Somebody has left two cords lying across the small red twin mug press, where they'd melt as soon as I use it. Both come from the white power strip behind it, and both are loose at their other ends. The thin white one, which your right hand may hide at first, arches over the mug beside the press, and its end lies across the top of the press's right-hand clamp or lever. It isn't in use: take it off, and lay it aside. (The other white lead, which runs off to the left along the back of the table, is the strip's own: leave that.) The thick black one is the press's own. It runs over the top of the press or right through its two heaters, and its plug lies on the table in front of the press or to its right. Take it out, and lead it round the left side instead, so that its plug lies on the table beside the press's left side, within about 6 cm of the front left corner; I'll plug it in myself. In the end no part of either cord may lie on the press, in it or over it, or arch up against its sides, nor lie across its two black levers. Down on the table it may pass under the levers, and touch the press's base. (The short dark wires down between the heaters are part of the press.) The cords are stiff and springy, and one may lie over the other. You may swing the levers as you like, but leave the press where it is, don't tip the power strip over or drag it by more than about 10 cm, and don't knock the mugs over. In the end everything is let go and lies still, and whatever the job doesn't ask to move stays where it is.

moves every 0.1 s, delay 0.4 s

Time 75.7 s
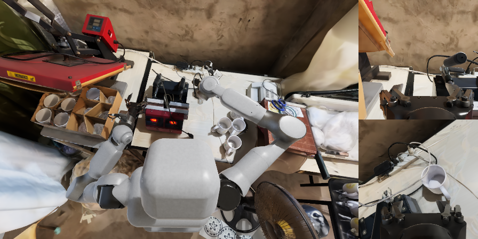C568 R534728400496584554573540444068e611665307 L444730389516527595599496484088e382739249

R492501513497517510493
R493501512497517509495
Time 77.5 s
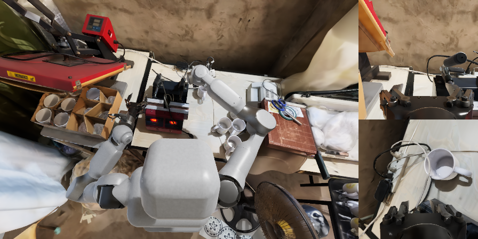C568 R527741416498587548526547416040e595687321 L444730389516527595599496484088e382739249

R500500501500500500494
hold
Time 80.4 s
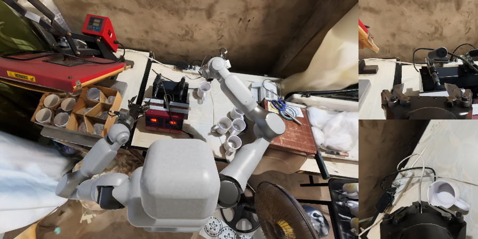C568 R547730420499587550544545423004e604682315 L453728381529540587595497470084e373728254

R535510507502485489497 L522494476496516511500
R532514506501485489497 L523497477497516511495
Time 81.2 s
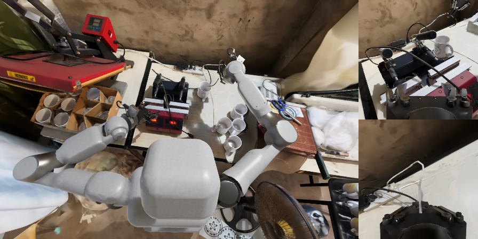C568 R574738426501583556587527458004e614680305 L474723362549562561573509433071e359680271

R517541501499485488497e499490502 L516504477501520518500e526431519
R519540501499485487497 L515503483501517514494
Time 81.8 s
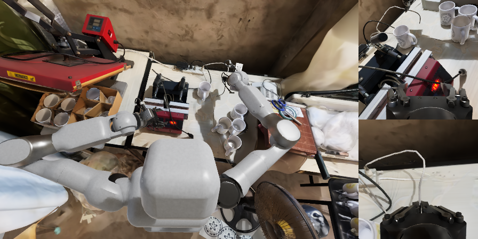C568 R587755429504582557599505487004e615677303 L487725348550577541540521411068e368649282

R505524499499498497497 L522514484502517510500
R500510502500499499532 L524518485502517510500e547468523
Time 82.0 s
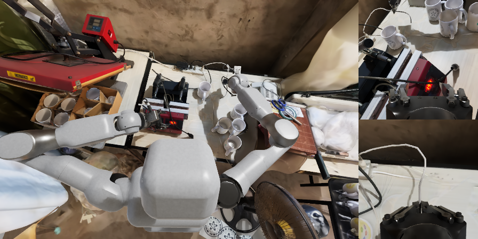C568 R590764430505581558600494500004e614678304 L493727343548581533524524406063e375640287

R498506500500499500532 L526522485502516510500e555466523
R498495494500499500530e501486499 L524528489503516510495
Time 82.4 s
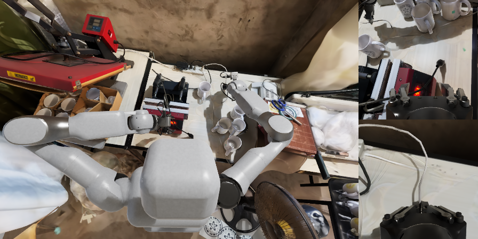C568 R592774430506581558599489505008e612677307 L503732336543587524498528404062e391627297

R495460473500498500510 L528536489503517508500e570489522
R494453472501496499509 L519528495504512507500
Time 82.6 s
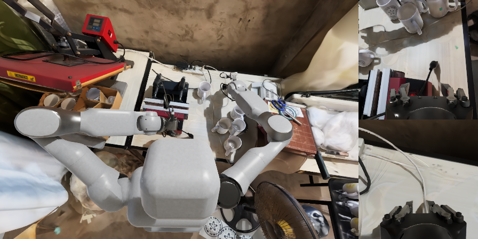C568 R592774429506581558599490505034e612675307 L508737334539589522485530406061e401623303

R491451474502494499505e516472468 L514521496502508505500
R492449478503492499500e513471468 L507510499501504502500
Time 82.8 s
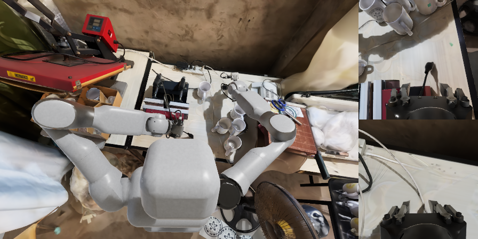C568 R592768426506581558599489505040e615670303 L514744331537591518471530409057e413620308

R494449478503491499500 L503503500
R496462483502493499500 Le505495497
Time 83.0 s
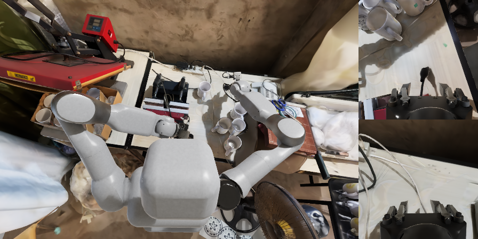C568 R593761422506581559599489506046e618667299 L517749330534592518463531412056e422619311

R496473488502495500500 Le506495496
R496488494e499486493
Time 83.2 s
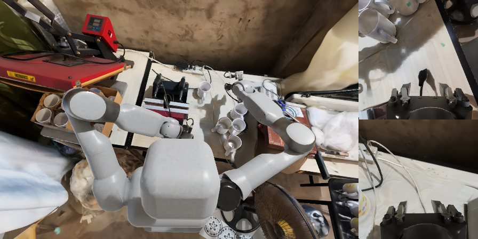C568 R592751417504580560599488510049e621662292 L519753329532593517458531414056e428619314

R498496498e497487499
R499502499
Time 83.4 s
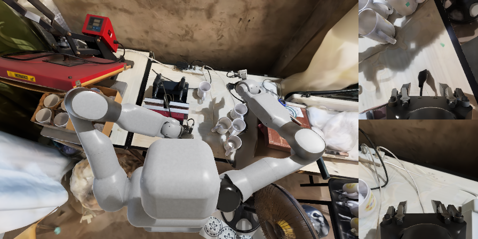C568 R592741413501578562598487515050e624659286 L520753329532593517458531415056e429619314

R499502499
R499502499
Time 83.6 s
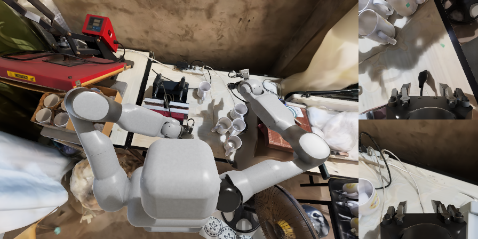C568 R591737411499578563598487517050e625658283 L520753329533593517458531415056e430619313

R499502499
hold
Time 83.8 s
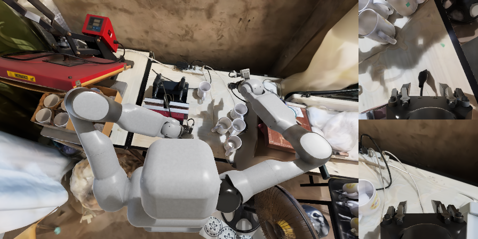C568 R591736411499577563598487517050e624656282 L520753329532593517458531415056e430619313

hold
hold
hold
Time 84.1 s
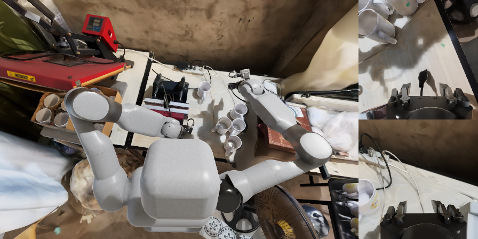C568 R591736411499578563598487518050e624656282 L520753329532593517458531415056e430618313

L502509502501503501495
L505518504502505501495
L508532506503508502490
L510540507503510503492
L509538506502508502490e513536528
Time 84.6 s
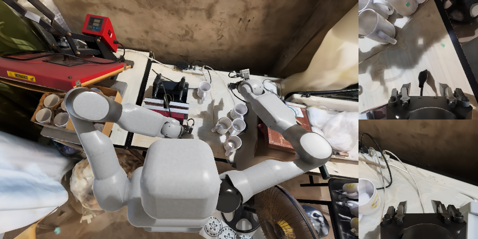C568 R591736411499578563598487518050e624656282 L520754330532593518456531416055e432619314

L508530506502506501494e502538526
L508522503500502500494
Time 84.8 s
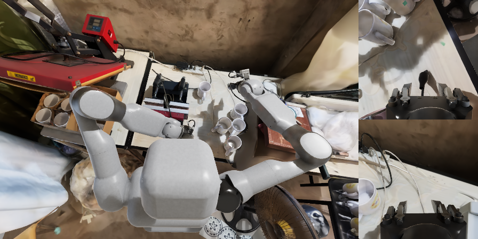C568 R591736411499578563598487518050e624656282 L522759331533593518451533419050e436622317

L507516502
L504508502
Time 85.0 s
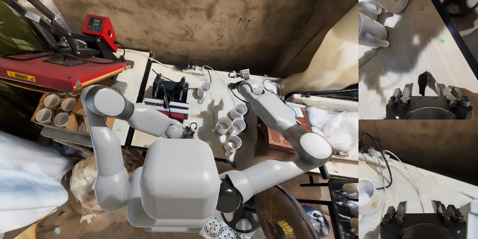C568 R591736411499578563598487518050e624656282 L523766332532593518446533423045e439626320

L501503502e495508504
L500500502500500500462e494506503
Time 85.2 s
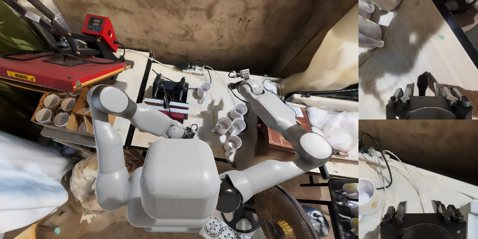C568 R591736411499578563598487518050e624656282 L525772333532593518443534425040e440633325

L501500500499500500462
L501500500500500500473
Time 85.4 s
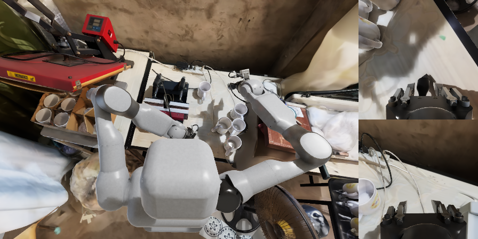C568 R591736411499578563598487518050e624656282 L526774333532593518444534425038e441635327

L501500500500500499475
L501500499500500500475
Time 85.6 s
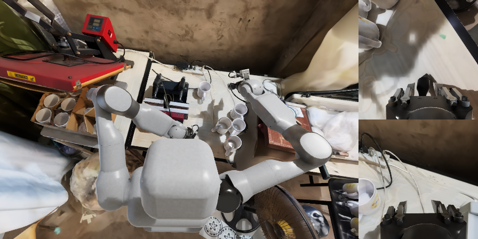C568 R591737411499578563598487518050e624656282 L526774334532593518443534425027e440636327

L500500499500500500475
L498490498
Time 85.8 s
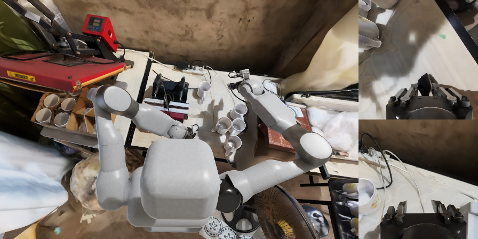C568 R591737411499578563598487518050e624656282 L526774334532593518443533425026e440636327

L496481497
L494462497
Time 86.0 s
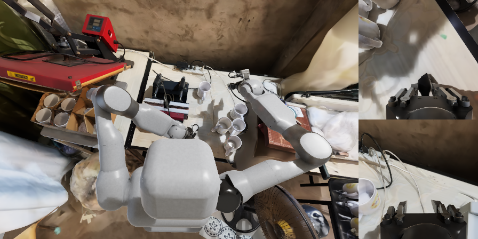C568 R591737411499578563598487518050e624656282 L526774334532593518444534425026e440637327

L492450496e471469477
L491442497e466466470
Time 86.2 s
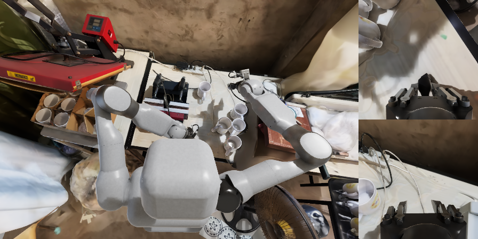C568 R591737411499578563598487518050e624656283 L526773333532593517443533425026e439635327

L489442497500501499490
L486442499
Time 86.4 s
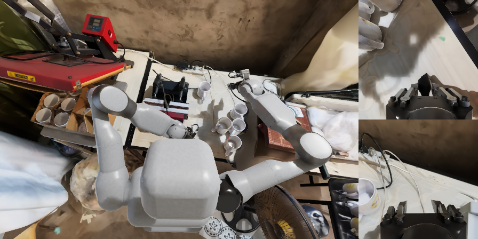C568 R591737411499578563598487518050e624656283 L525769333532593517443533424026e437633325

L484442502500501499490
L481444502499502499490
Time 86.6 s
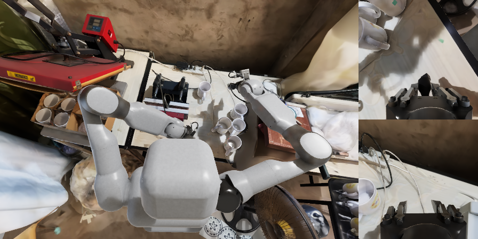C568 R591737411499578563598487518050e624656283 L522756331531593517443533424026e430625318

L478444505499502499490
L477445507499502499490e464488459
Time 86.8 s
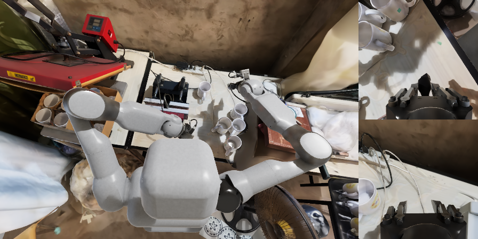C568 R591737411499578563598487518050e624656283 L519745330532594516443532425026e423619311

L477446509499502499490
L481459509
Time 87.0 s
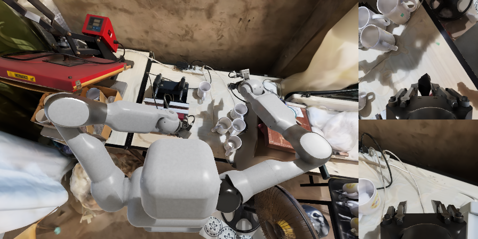C568 R591737411499578563598487518050e624656283 L515734329532594513441531425026e415614303

L487470508500500498490
L493485503
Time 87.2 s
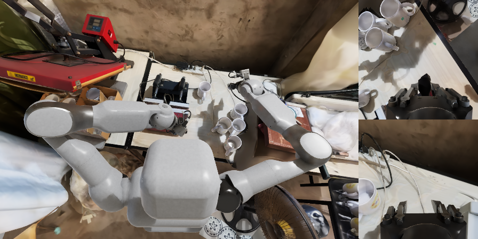C568 R591737411499578563598487518050e624656283 L511724329532594511440529426026e408612295

L498494504
hold
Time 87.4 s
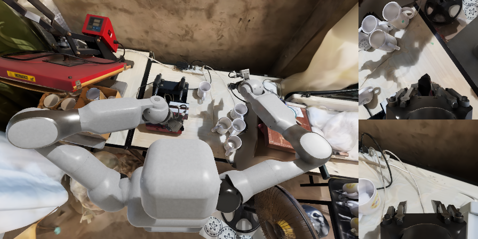C568 R591737411499578563598487518050e624656283 L507717330533594509439529426026e404611290

hold
hold
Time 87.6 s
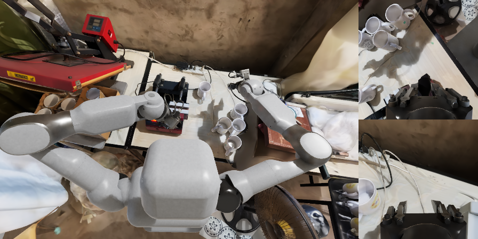C568 R591737411499578563598487518050e624656283 L505711331534594509439529426026e401611287

hold
hold
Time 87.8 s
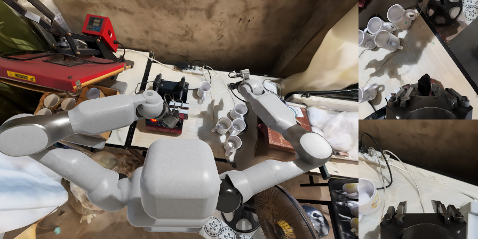C568 R591737411499578563598487518050e624656283 L505711331534594509439529426026e400611287

L496508498500500499490
L492518494499500497490
L484535486496500494490
L479546481495501492490
L476553477494501492490
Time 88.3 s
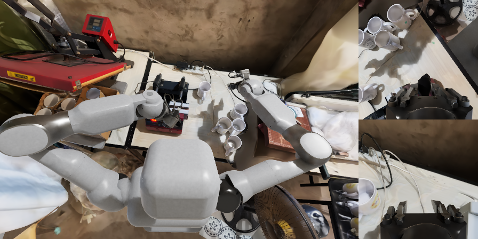C568 R591737411499578563598487518050e624656283 L505712332535593510439530426026e399612287

L477553476494501492490e459547504
L477553476494500491490e459552500
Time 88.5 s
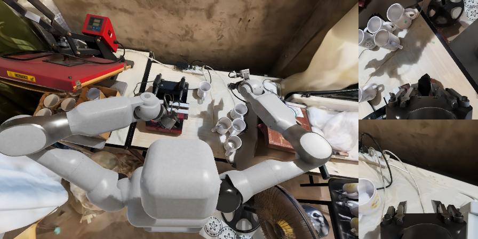C568 R591737411499578563598487518050e624656283 L502717330539592509440532426026e394616287

L478552476494500491490
L474551478495500493490
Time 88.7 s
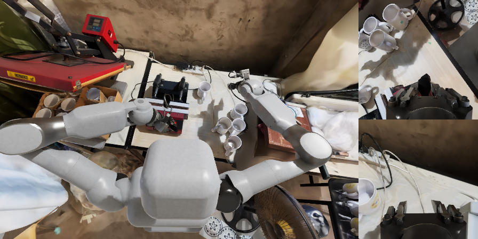C568 R591737411499578563598487518050e624656283 L498727327544589506442534426026e387623287

L471550482496500494490
L466546489498501496490e471543475
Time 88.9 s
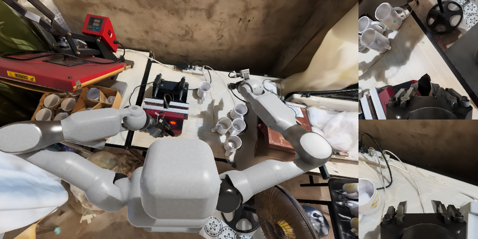C568 R591737411499578563598487518050e624656283 L493737324550587504443536426026e379632287

L461542496501501499490e474540470
L455533508505501503490
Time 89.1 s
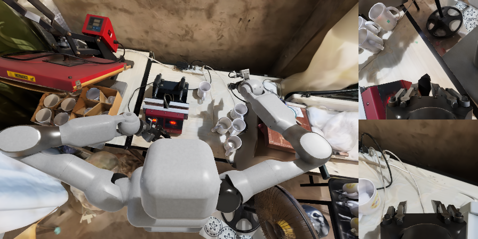C568 R591737411499578563598487518050e624656283 L488747320554584502444537426026e373641285

L452526513507501506490
L453519522509502509490
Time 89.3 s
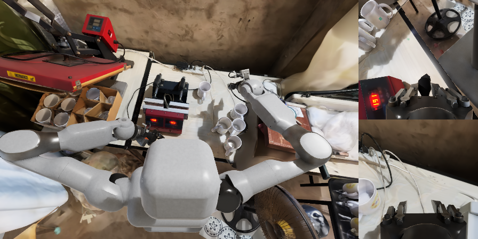C568 R591737411499578563598487518050e624656283 L482757317557582500444539427026e367649280

L454515526510504510490
L460512533510507511490e499503498
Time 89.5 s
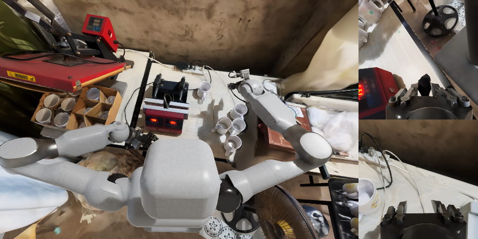C568 R591737411499578563598487518050e624656283 L473764318555583502442540429026e363656273

L466510537508508511490e505492515
L474508541507511512490
